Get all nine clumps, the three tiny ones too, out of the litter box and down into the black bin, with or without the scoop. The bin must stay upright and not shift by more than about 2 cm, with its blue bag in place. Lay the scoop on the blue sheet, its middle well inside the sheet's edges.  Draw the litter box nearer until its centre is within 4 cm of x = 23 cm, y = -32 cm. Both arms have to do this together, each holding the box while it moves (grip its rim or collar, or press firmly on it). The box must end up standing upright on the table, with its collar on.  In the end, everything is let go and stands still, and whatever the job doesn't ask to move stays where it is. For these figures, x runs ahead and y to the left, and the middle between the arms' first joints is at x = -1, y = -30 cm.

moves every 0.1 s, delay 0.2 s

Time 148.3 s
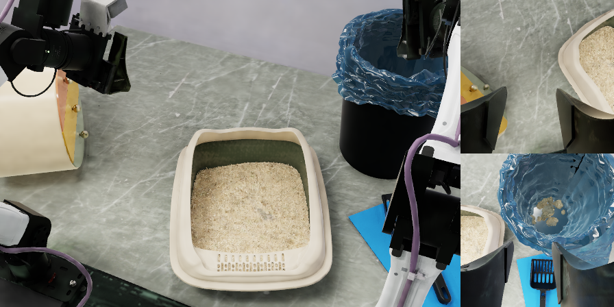C546 R577637441484556581598501518050 L452659451549560563580498440060

hold
hold
hold
hold
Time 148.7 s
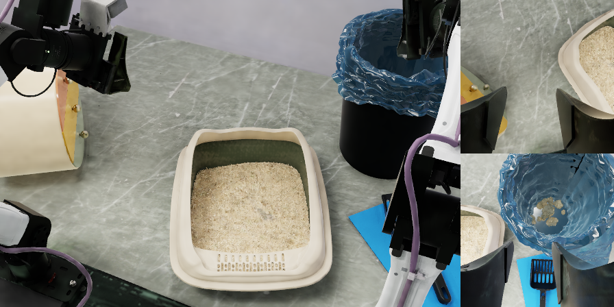C546 R577637441484556581598501518050 L452659451549560563580498440059

done
